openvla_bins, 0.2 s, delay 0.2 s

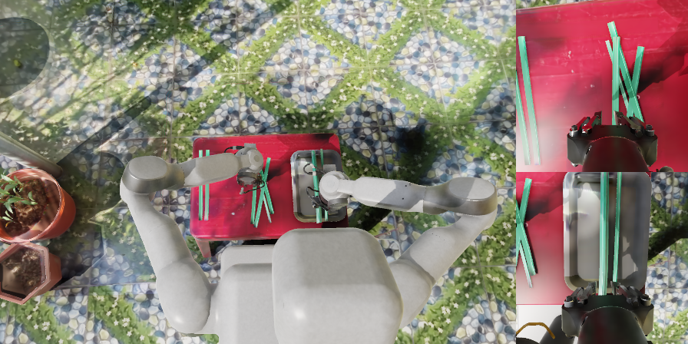R 236 130 1365, 1 30 95, 100 -6 1, 28. L -32 56 1443, 0 29 96, 100 3 -1, 23. Camera 1433, -1 -29 -96

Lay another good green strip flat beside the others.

128 128 128 128 128 128 82 132 128 128 128 129 128 68
